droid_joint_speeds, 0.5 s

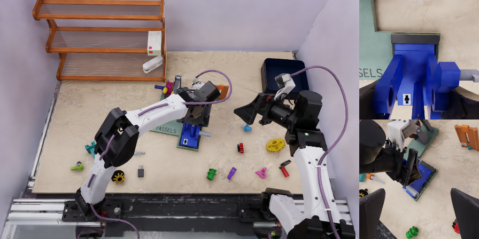R joints -9 54 45 -17 -47 12, 286 -217 246, 71 63 -32, 43 -75 -50, 90. L joints -51 124 105 -49 -18 -37, 327 -50 79, 44 -8 -89, -19 -98 -1, 65. Camera -154 12 966, 48 -1 -88, 0 -100 1

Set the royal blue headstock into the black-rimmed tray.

[0.00, 0.00, 0.00, 0.00, 0.00, 0.00, 0.00, 0.03, 0.06, 0.10, -0.03, 0.03, 0.03, 0.74]
